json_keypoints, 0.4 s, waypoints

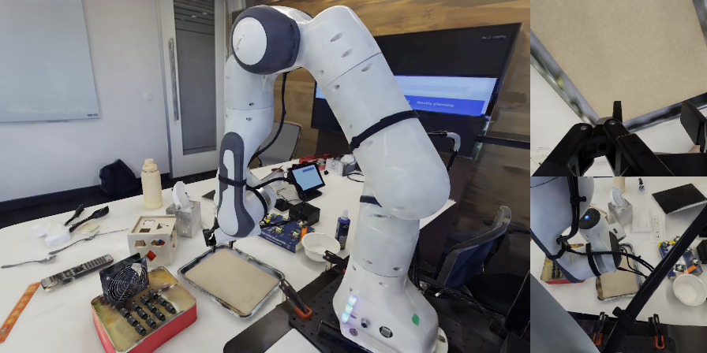R 479 44 123, 26 -9 -96, 31 95 0, 57. Camera -131 487 664, 65 -68 -35, -70 -71 6
{"arm": {"points": [448.5, 54.7, 238.1, 467.4, 7.7, 122.8, 491.4, 80.9, 122.6]}}

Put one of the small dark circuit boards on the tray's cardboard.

{"arm": {"points": [522.3, -96.0, 234.3, 513.4, -136.1, 115.1, 557.9, -73.2, 115.6]}}
